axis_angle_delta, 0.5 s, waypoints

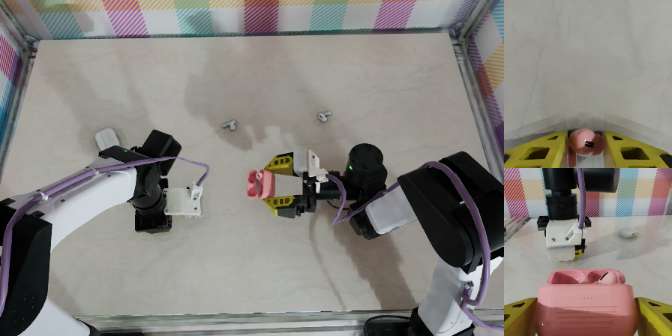R 286 -37 104, 8 99 -7, 100 -8 -1, 60. L 258 190 12, 0 1 -100, -99 -10 0, 22. Camera -6 2 812, 42 -1 -91, -3 -100 -1

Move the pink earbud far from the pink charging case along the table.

right position: 0.0 0.0 0.0; rotation: 0.35 -0.93 0.06 0.1; gripper: 2.0
left position: 0.0 0.0 3.8; rotation: 0.02 0.16 0.99 1.5; gripper: 1.5
